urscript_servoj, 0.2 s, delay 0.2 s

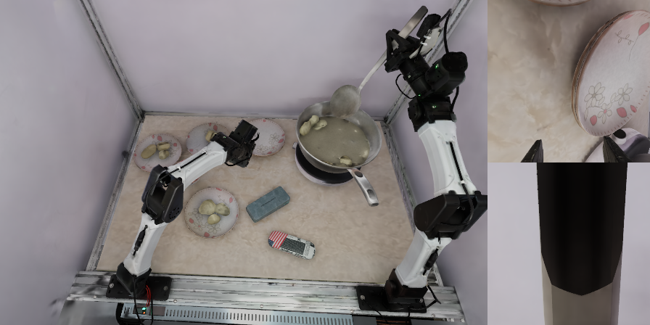R joints 1 114 125 7 -23 11, 577 -320 532, 87 41 28, 44 -89 -6, 9. L joints -37 134 117 -40 -8 -101, 483 69 89, 50 -20 -84, 77 -34 54, 44. Camera -127 42 965, 54 4 -84, 5 -100 -1
servoj([0.0222, 1.9937, 2.1783, 0.1302, -0.4030, 0.1916]) # right
rq_move(231) # right
servoj([-0.6389, 2.3386, 2.0418, -0.7066, -0.1411, -1.7607]) # left
rq_move(137) # left

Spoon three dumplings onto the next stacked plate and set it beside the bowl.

rq_move(255) # right
servoj([-0.6271, 2.4386, 2.0926, -0.6193, -0.1248, -1.7487]) # left
rq_move(136) # left
